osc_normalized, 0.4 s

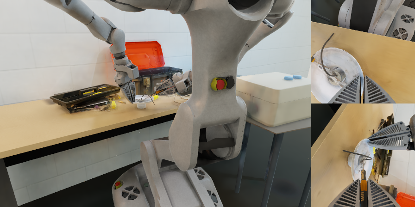R 488 -20 93, 64 62 -45, 26 38 89, 14. L 497 126 59, 10 -22 -97, -40 88 -24, 6. Camera -496 372 406, 88 -34 -34, -36 -93 0

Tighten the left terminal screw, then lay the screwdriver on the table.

[-0.007, 0.015, -0.004, 0.000, 0.000, 0.000, 1.00, 0.000, 0.000, 0.000, 0.000, 0.000, 0.000, 1.00]
